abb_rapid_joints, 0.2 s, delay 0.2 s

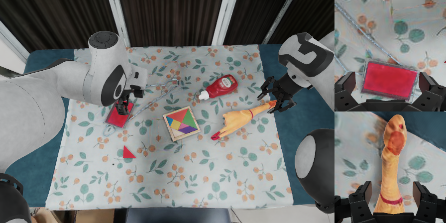R joints -12 42 -8 -90 24 111 -15, 602 -397 71, -19 38 -91, -89 -46 0, 55. L joints 0 24 -12 -114 7 138 38, 595 131 125, 0 -1 -100, -99 15 0, 85. Camera 223 -24 860, 41 2 -91, -1 -100 -2
T_ROB_R: MoveAbsJ [-12.5,42.5,-8.3,-89.9,24.4,111.2,-15.3], vmax, fine, tool0;
T_ROB_R: g_MoveTo 55.1;
T_ROB_L: MoveAbsJ [0.5,24.2,-12.0,-114.5,6.9,137.7,37.7], vmax, fine, tool0;
T_ROB_L: g_MoveTo 84.9;

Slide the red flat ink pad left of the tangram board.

T_ROB_R: MoveAbsJ [-8.7,33.0,-9.3,-96.3,20.5,112.5,-11.9], vmax, fine, tool0;
T_ROB_R: g_MoveTo 55.0;
T_ROB_L: MoveAbsJ [-1.8,28.7,-9.2,-110.9,6.7,138.6,26.3], vmax, fine, tool0;
